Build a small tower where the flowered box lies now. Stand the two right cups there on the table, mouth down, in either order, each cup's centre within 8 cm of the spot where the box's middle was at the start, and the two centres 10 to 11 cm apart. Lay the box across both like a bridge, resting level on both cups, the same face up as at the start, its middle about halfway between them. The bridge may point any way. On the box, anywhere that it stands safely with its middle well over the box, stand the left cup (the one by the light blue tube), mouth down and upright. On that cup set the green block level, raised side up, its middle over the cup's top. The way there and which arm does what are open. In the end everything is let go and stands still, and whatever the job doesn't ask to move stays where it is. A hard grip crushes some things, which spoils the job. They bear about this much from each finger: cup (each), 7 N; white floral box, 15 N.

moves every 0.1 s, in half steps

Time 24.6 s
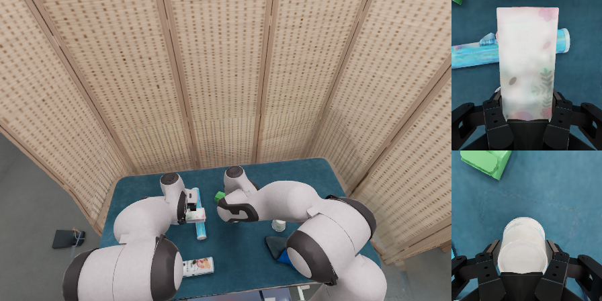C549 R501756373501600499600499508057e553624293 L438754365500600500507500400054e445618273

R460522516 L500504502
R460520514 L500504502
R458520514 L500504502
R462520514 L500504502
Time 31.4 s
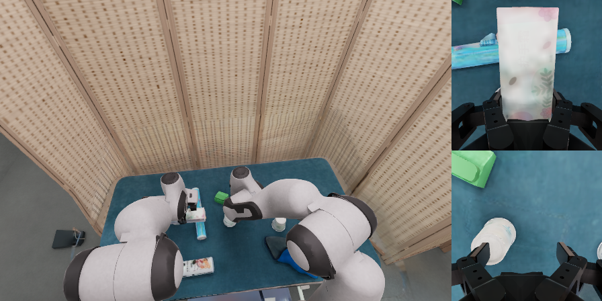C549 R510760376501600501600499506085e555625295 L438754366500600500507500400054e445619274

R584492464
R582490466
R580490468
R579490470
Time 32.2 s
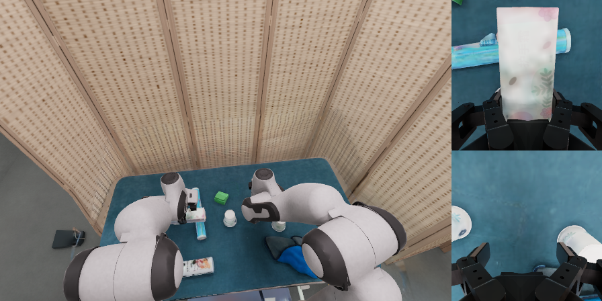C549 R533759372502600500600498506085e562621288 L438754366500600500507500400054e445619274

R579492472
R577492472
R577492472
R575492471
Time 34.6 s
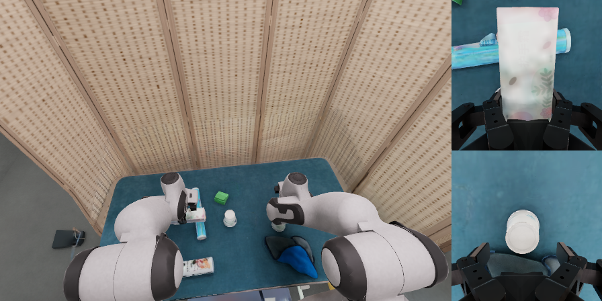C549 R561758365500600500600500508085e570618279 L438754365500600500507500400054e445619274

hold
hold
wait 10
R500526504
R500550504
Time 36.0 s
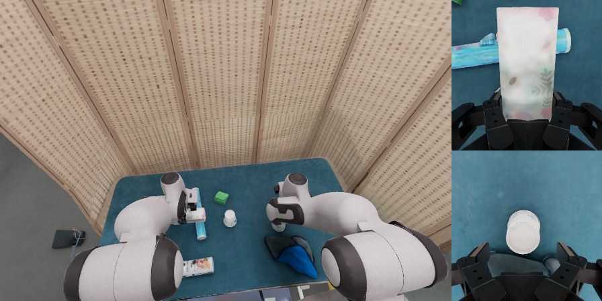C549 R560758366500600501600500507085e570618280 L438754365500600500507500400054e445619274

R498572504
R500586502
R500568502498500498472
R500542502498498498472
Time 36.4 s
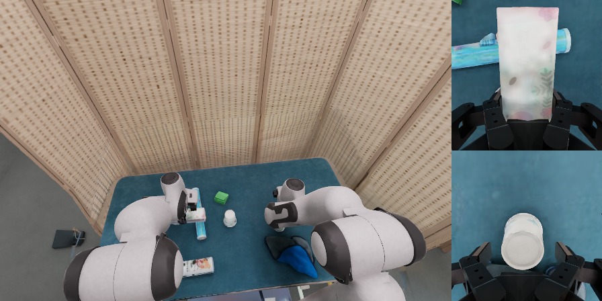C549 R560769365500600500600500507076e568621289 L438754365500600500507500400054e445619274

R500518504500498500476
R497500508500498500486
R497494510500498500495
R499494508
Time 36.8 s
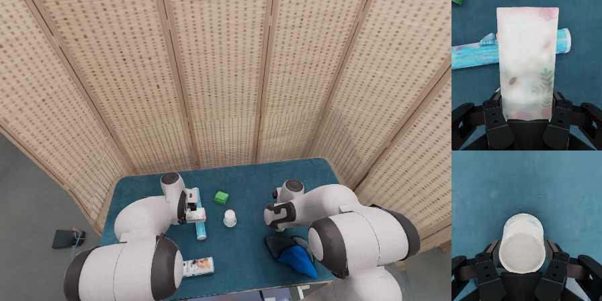C549 R560770366500600500600500507057e567621291 L438754365500600500507500400054e445619274

R499496506
hold
hold
R500500496
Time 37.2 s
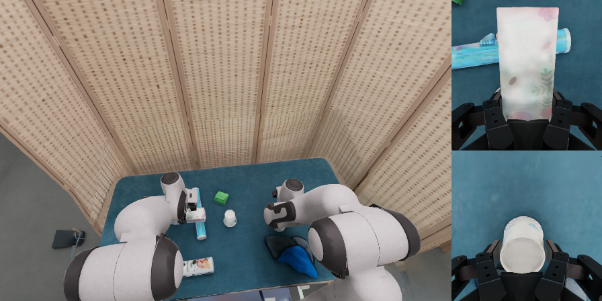C549 R560770367500600501600500508057e567621291 L438754365500600500507500400054e445619274

R500500496
R500500496
R500506496
R500512498
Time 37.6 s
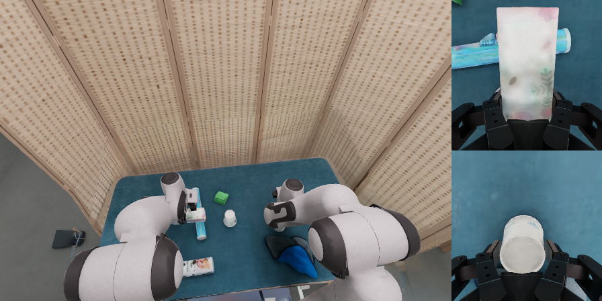C549 R560770366500600500600500508057e567621291 L438754365500600500507500400054e445619274

R500520498
R500524500
R500528502
R497528506
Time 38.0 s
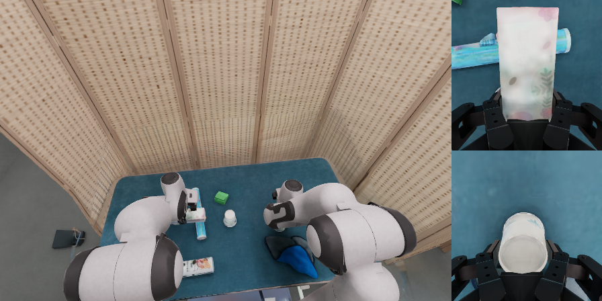C549 R561773365501600498600500508057e567622293 L438754365500600500507500400054e445619274

R497522510
R497518510
R497488510
R497460510
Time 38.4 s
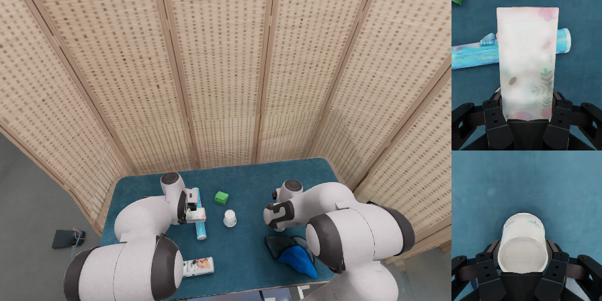C549 R560773365500600498600500508057e567622293 L438754365500600500507500400054e445619274

R475440514
R455422512
R435436512
R423456508
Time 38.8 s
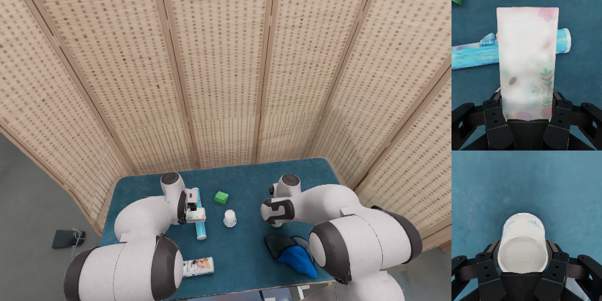C549 R554765368499600499600501509057e567621289 L438754365500600500507500400054e445619274

R421478508
R423494506
R427502511
R426506515
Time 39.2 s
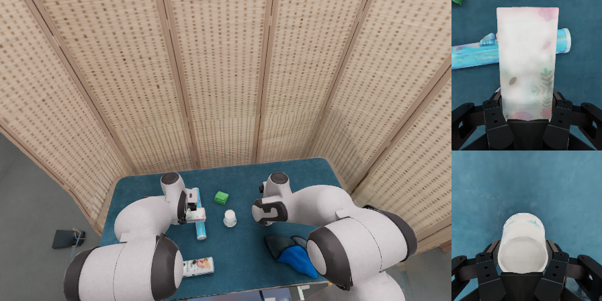C549 R542763369499600500600501509057e565621288 L438754365500600500507500400054e445619274

R426508519
R428510519
R448510515
R454508516
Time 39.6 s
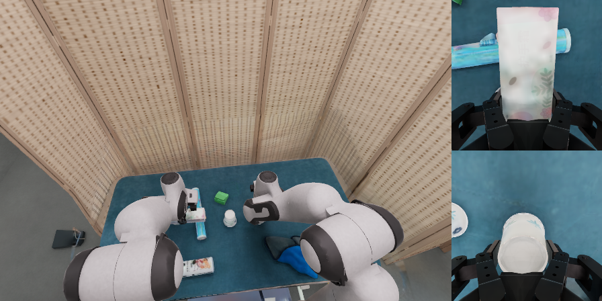C549 R532763371499600500600501509057e562622291 L438754365500600500507500400054e445619274

R462508514
R462506514
R469506511
R471506509
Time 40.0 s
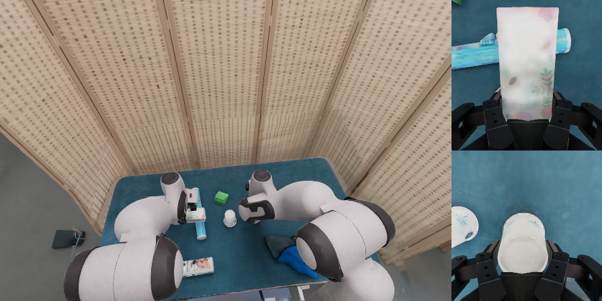C549 R527764373499600499600501509057e560623293 L438754365500600500507500400054e445619274

R477508508
R479508508
R481508506
R481508506
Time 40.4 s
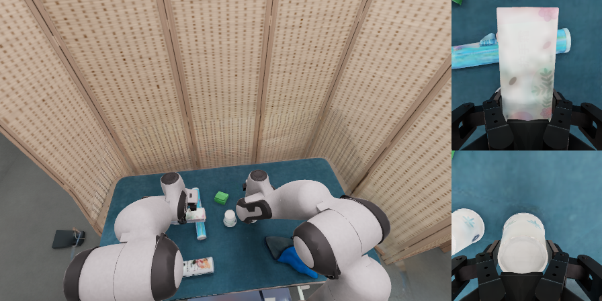C549 R524765373499600499600501509057e559624295 L438754365500600500507500400054e445619274

R481508506
R485508507
R491506505
R496504504
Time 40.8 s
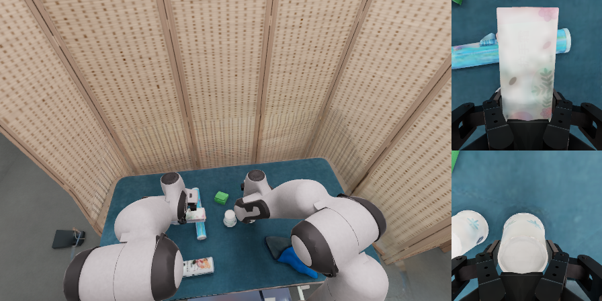C549 R522765374499600499600501509057e558624296 L438754365500600500507500400054e445619274

R498502502
hold
hold
hold
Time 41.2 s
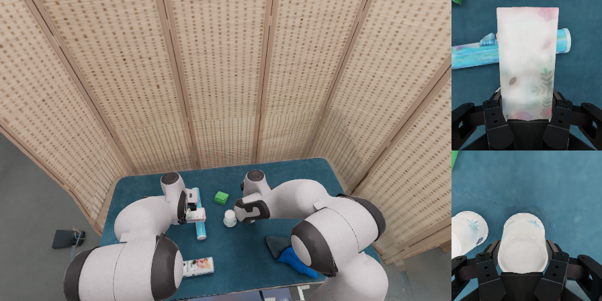C549 R522765374500600499600500508057e558624296 L438754365500600500507500400054e445619274

hold
hold
hold
hold
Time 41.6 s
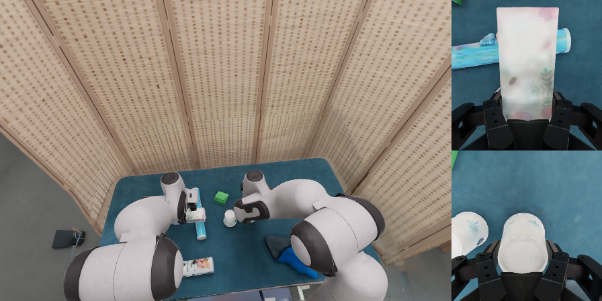C549 R521766374500600500600500508057e557625296 L438754365500600500507500400054e445619274

hold
R502512500
R500522498
R500530498
R500528500
R498526504
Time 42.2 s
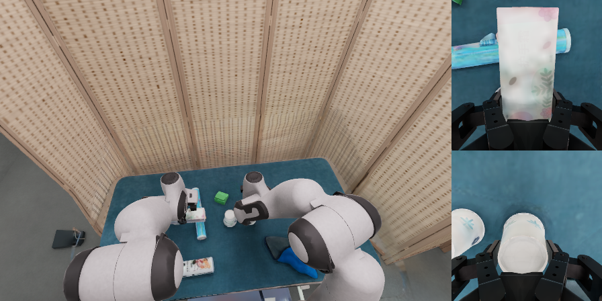C549 R522769373501600497600499508057e557626298 L438754365500600500507500400054e445619274

R495522508506500503500
R495522508506500503500
R495522508506500503500
R495520508506500503500
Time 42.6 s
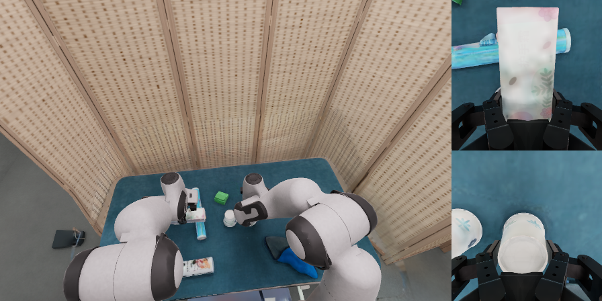C549 R522772372502600497600499508057e556627300 L438754365500600500507500400054e445619274

R495514508506500503500
R495510508506500503500
R495506510506500503500
R495502510508500503500
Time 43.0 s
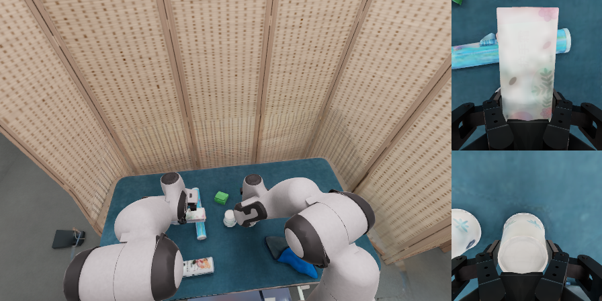C549 R522773372502600497600499508057e555627301 L438754365500600500507500400054e445619274

R495502510508500505500
R495504508506500505500
R498504504
hold
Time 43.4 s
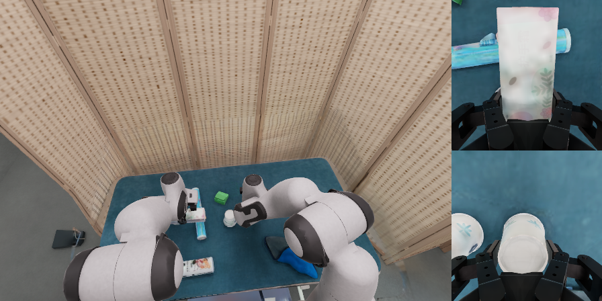C549 R521773374501600499600499508057e555628301 L438754365500600500507500400054e445619274

R502502496
R502502496
R503502494
R503502494
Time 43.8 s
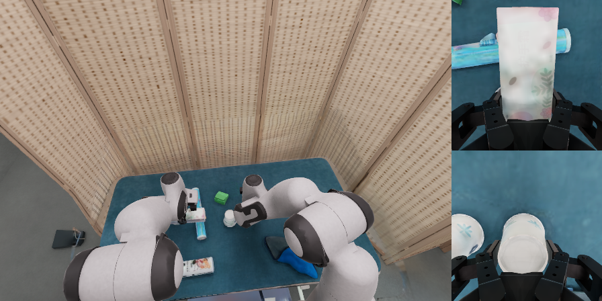C549 R521773374500600500600500508057e555628301 L438754365500600500507500400054e445619274

R503500494
R503500494500500500520
R503500494500500500520
R503500494500500500516
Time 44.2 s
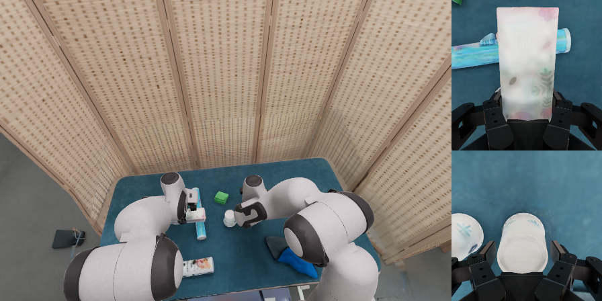C549 R521773373500600500600500508073e555628301 L438754365500600500507500400054e445619274

R502498498500500500507
hold
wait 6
R500470500 L522500502
R500444500 L544500504
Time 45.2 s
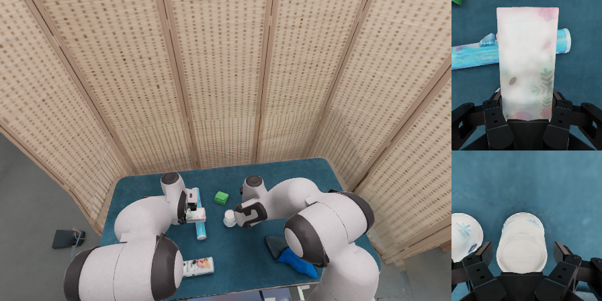C549 R521772374500600501600500508077e556627300 L439754365500600500507500400054e445619274

R512420505 L560500506
R523404506 L569500509
R533400509 L569500509
R550412519494500499509 L571500511
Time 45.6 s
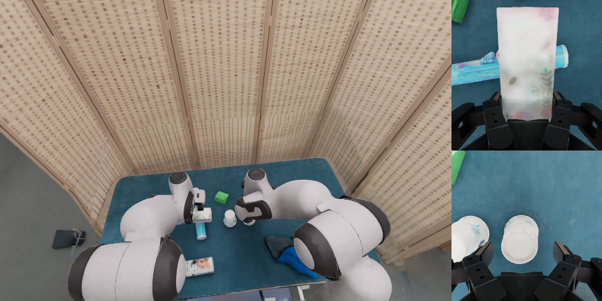C549 R523760376499600502600500507078e559623293 L448754366500600500505500400054e447619274

R563426528494500499509 L573500513500494500500
R558450526494500497506 L561500514500494500500
R558466528494498497500 L567500517500494500500
R554476527492498497500 L574502519500494500500
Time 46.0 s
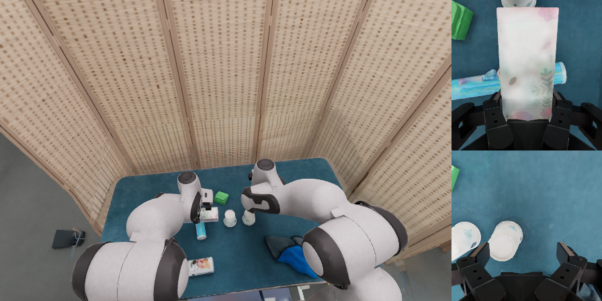C549 R531752381499600503600501506085e563621289 L456754366500600500506500400054e448619274

R555484530492506497500 L584504520500494500500
R561488536492514499500 L592506521
R562492538494522499500 L594508523
R562498540494524499500 L594510523496494500500
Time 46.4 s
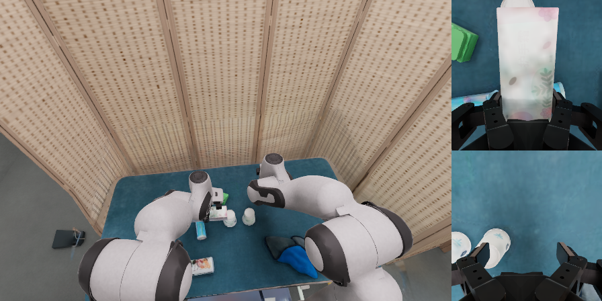C549 R540749387499600503600501499085e564621290 L468753367500600502506502400054e450619275

R562504542492528499500 L592510523496494500500
R560508544492530499500 L592510523496494502500
R558510546492530499500 L592510521496496502500
R558512546492530497500 L590510521496496502500
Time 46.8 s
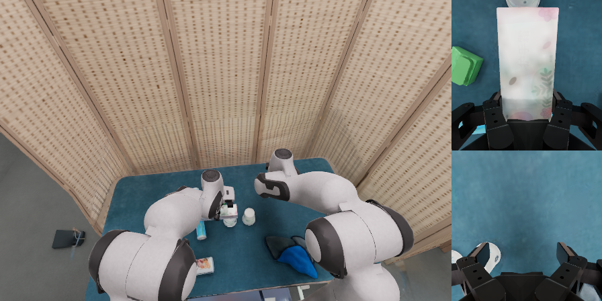C549 R550748393499600504599501486085e566622292 L481753369502600502507502400054e453620278

R558512546492532499500 L588510521494496503500
R558512546490532499500 L588512521494496503500
R556510546490532499500 L588512521493496505500
R552510543492530499500 L584512520495496506500
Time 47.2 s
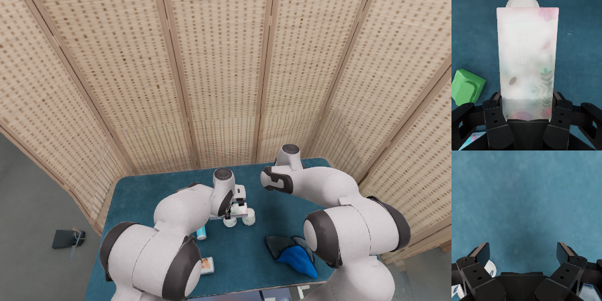C549 R559748399499600503596502471085e567624296 L493753371503600502508502400054e455621282

R535510532492522499500 L563512516495498506500
R516512520492514499500 L555514516495498506500
R503512508492508499500 L547516515495496506500
R498510504492506499500 L545518515495496506500
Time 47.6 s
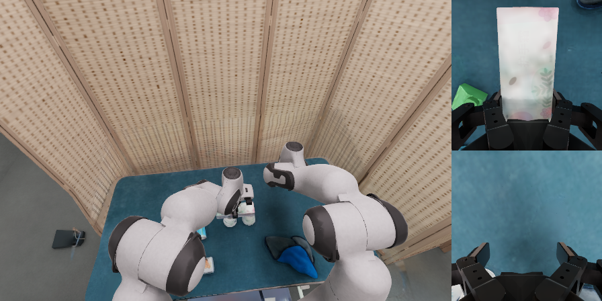C549 R562749402500600503594502465085e567625299 L501754372503600502508502400054e457622285

R498508502492504499500 L541518512495496506500
R498508502492504499500 L531522511495498508500
R498508504494502499500 L521526510495498508500
R498506504 L515528510495498508500
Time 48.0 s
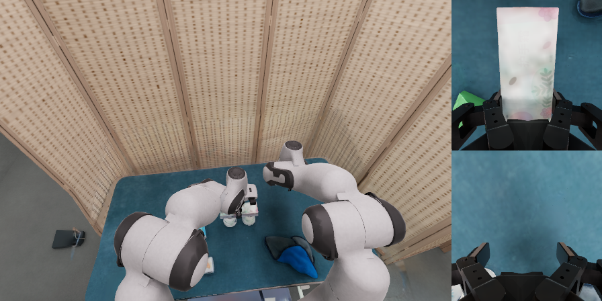C549 R562749402500600501593500464085e567625300 L505755372503600502508501400054e458624288

R498504502 L511530507495498506500
L511530509497498506500
L513530509497496506500
L513526511
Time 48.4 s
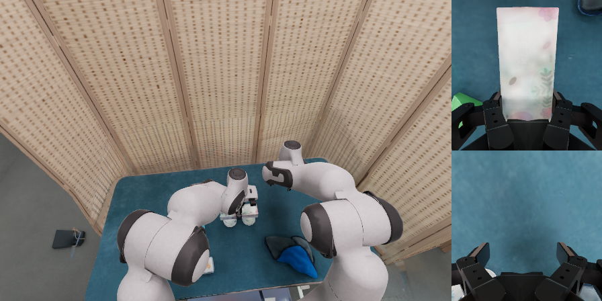C549 R562750402500600500593500464085e567626301 L505758372502600500508500400054e459625290

L513520511
L513516513
L511512513
L511512513
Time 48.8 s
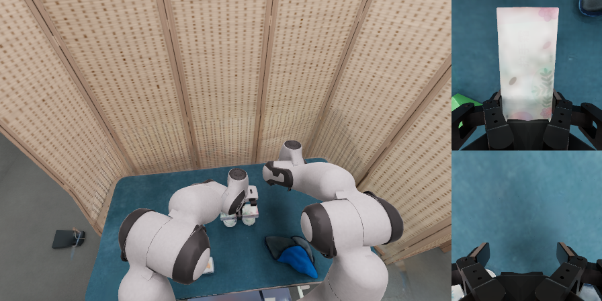C549 R562750402500600500593500464085e567626301 L505759372502600500508499400054e459625291

L511512513
L509512511
L505510507
L500506504
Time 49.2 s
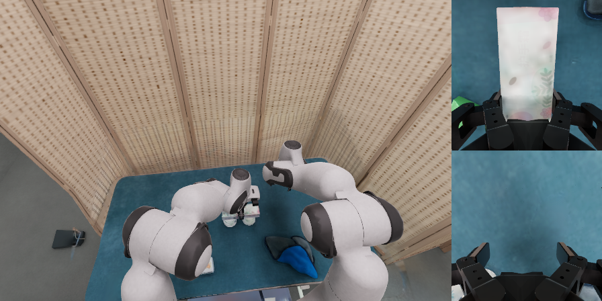C549 R562750402500600500593500464085e567626301 L507760373500600500509500400054e460626293

L496500504
L496496502
L496496500
L498496496
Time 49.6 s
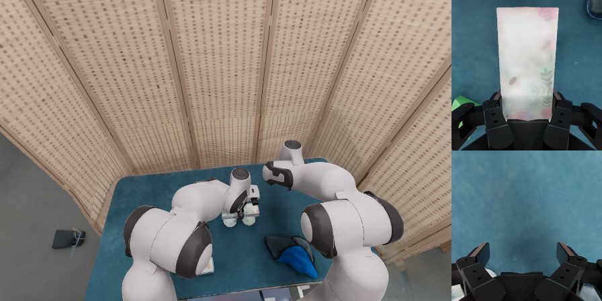C549 R562750402500600500593500464085e567626301 L507761374500600500510500400054e460627293

L499498494
L499498494
R500502496 L498498496
R500502496 L496498496
L496498496
L496496496
L498496498
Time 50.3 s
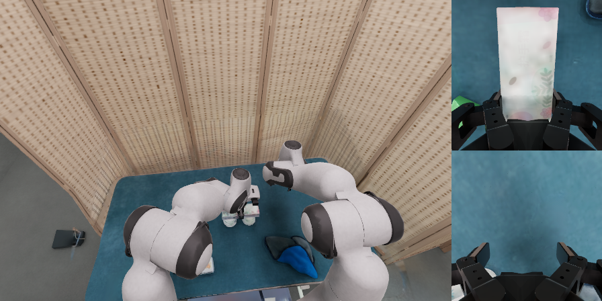C549 R562750402500600500593500464085e567626301 L507761374500600500509500400054e460627293

L498496498
L498496498
L498496498
hold
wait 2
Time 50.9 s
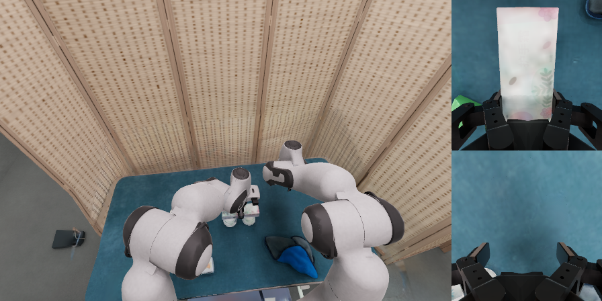C549 R562750402500600500593500464085e567626301 L507760374500600500509500400054e460626293

hold
hold
hold
hold
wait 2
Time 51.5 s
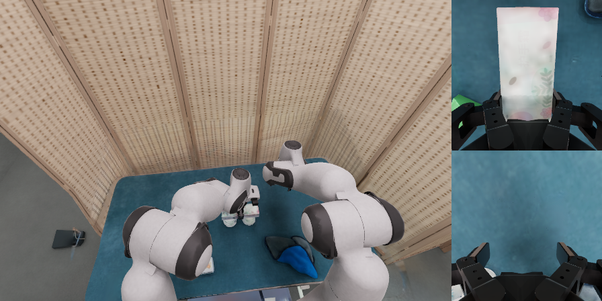C549 R562750402500600500593500464085e567626301 L506760373500600500509500400054e460626293

L502500502500502498531
L502500502500502498531
L502500502500502498528
L502502500500500498519
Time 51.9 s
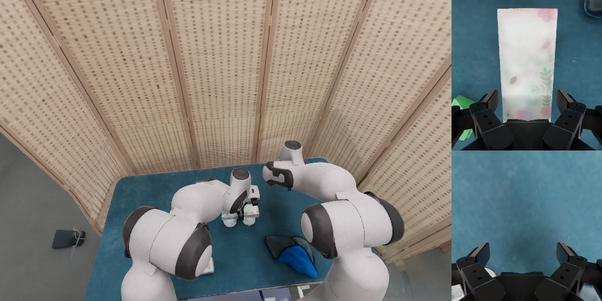C549 R562750402500600500593500464085e567626301 L506760373500600500509500400080e460626293

L502502500500500498510
hold
hold
hold
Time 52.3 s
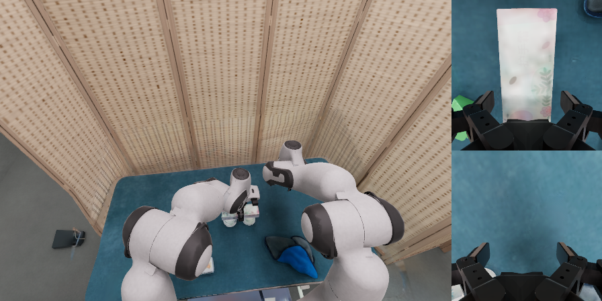C549 R562750402500600500593500464085e567626301 L506760373500600500508500400085e460626293

hold
hold
hold
hold
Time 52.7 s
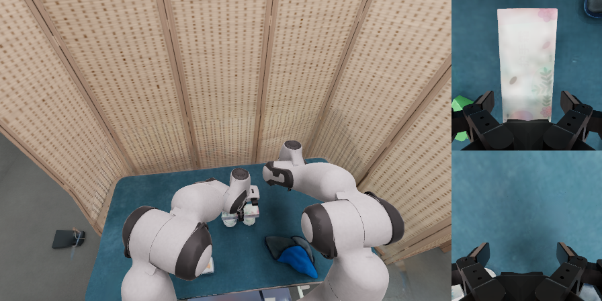C549 R562750402500600500593500464085e567626301 L506760373500600500509500400085e460626292

L498470502
L496440502
L470428501
L444424498
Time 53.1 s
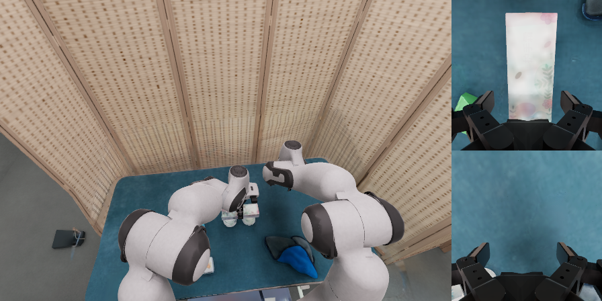C549 R562750402500600500593500464085e567626301 L505754375502600501509501400085e458624289

R480504502 L424446494
R459506504 L412470491
R437510504 L411488487
R425514507 L413498487
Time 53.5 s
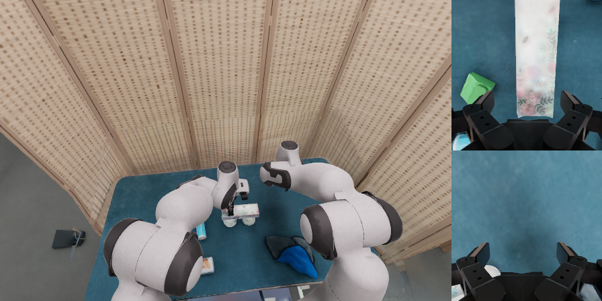C549 R557750401500600500594500466085e566626301 L493749375501600501509501400085e455622284

R421516510 L415498489
R422518512 L416496492
R426520519 L418494494
R427520523500506498500 L420494496
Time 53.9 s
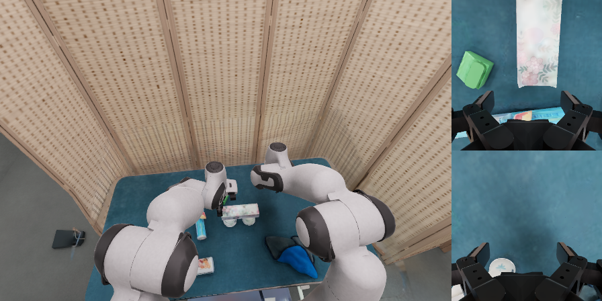C549 R545751400499600499594500466085e563626301 L481750375501600500509500400085e452621281

R425520527500506498500 L420496496
R425520527 L420500498
R423522526 L422504498
R423522526 L422506498
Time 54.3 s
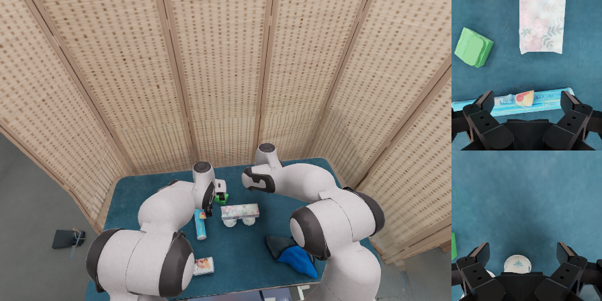C549 R534753401500600499594500466085e560628303 L468750375501600500509500400085e450620280

R423520526 L424508500
R423520526 L424510500
R421520526 L423510502
R421520524 L423510502
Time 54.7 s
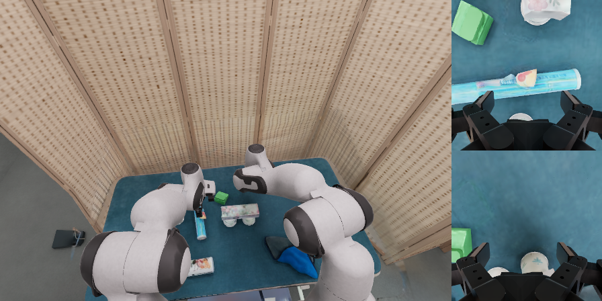C549 R522754402499600500594500466085e556630306 L456752375501600500509500400085e448620280

R421522524 L423512502
R421522522 L423514504
R421522522 L423516504
R421522522 L423518506
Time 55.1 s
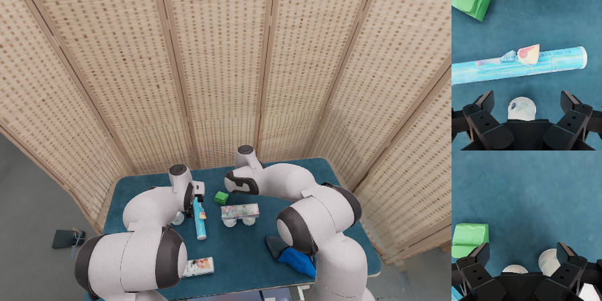C549 R511756402499600501594501466085e552633309 L444753375501600500509500400085e446620281

R421520522 L423520506
R422520520 L423522508
R422520520496504498500 L423522510
R424520519496504498500 L427522511
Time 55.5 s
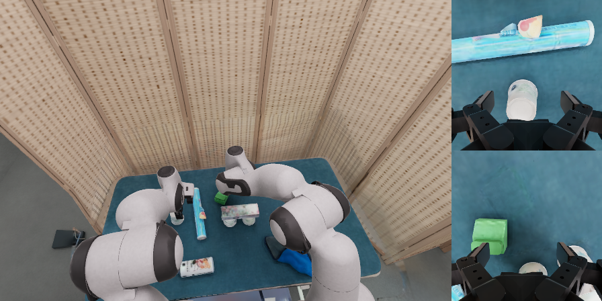C549 R500758403499600501594502466085e548636311 L432755374501600500509500400085e443621282

R444518519496506498500 L446516513
R450518517496506496500 L454514516
R456518516496506496500 L462512518
R456516516496504496500 L464512519
